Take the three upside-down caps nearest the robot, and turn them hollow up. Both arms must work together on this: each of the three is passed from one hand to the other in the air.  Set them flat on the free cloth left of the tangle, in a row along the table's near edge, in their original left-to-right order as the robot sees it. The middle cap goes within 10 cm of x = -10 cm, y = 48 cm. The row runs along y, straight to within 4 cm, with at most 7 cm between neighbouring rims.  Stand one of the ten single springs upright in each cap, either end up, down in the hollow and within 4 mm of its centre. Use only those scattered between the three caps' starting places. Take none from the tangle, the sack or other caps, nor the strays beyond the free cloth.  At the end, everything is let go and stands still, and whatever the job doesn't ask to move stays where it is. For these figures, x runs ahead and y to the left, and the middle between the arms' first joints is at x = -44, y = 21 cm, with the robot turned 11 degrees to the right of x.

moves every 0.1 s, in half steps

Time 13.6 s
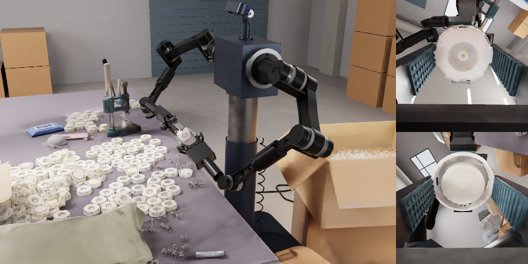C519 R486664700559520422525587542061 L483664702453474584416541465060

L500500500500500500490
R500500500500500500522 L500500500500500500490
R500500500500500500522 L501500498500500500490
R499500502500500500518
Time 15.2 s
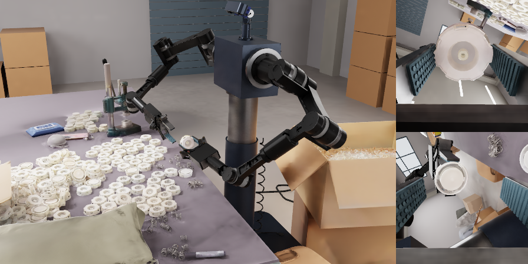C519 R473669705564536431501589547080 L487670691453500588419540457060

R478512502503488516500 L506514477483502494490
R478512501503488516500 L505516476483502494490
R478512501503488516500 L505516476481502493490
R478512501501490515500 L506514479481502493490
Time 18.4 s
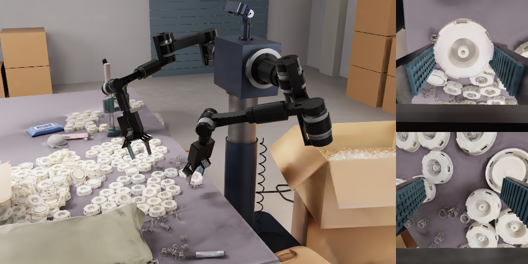C519 R435696705530593478409535522080 L496698656484591538426514434060

R479520499503488516500 L502518482481502493490
R482518498501490515500 L504518482483504494490
R484516498501490513500 L504518484483502494490
R483516500503490514500 L502516484485502494490
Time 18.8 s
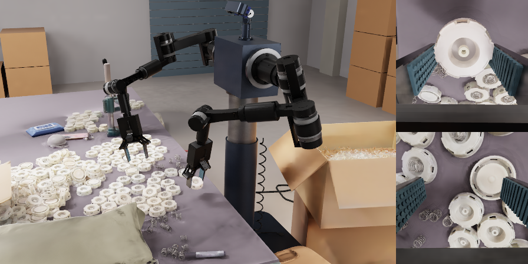C519 R431700705521596481404523515080 L497702652489596526426510433059

R485516499502492511500 L503514486488502493490
R487514500501492509500 L502512490489500494490
R490512498501492509500 L501512492489502496490
R490512498501494509500 L502512490489502496490
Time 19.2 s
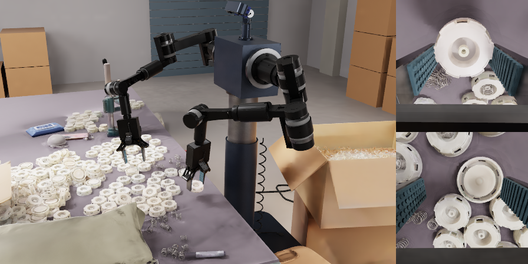C519 R428703705514598483402516510080 L497704650493598518426507433059

R492510499501496509500 L501510492491500497490
R494510500502494507500 L503508492492500497490
R494510500502494507500 L502508494492502497490
R494508500502496507500 L500508494492500497490
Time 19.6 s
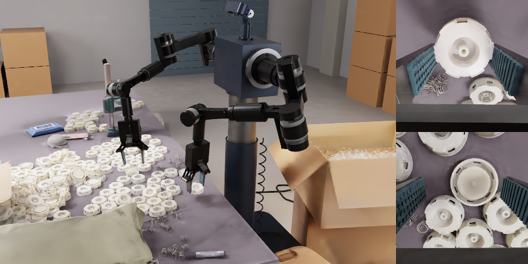C519 R426705705509598485401510506080 L497706648495599512425504433059

R496506500 L500506494
R498506499501498503500 L501506496496500499490
R498508499500496504500 L501508496494502498490
R497506501 L501508498494502498490
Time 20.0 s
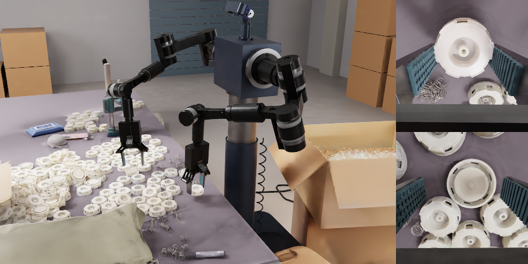C519 R426706704506599486400507504080 L497707648496600508425503434059

R497506501501498503500 L501506498494500498490
R497506501500498504500 L501504498
R500504500 L500504496496500499490
R500504500501496503500 L500504496
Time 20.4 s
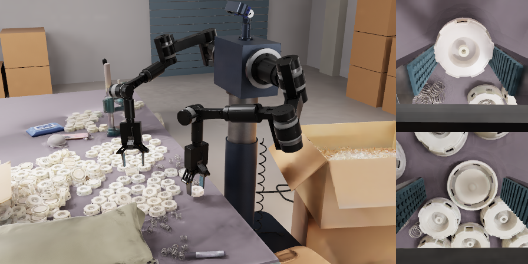C519 R426707704504599486400505502080 L497708647497600505425502434059

R498506499 L501504498496500499490
R498506499499498502500 L501504498
R500504500499498504500 L501504498497500497490
R499504502 L501504496
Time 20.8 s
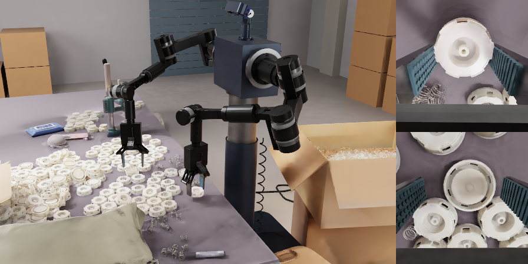C519 R425708704502599486400503500080 L498709647499600503425501434059

R497504501501498503500 L501504498498500499490
R497504501 L499506497496500499490
R497504501501498503500 L499506497
R498506499 L501504498496500499490
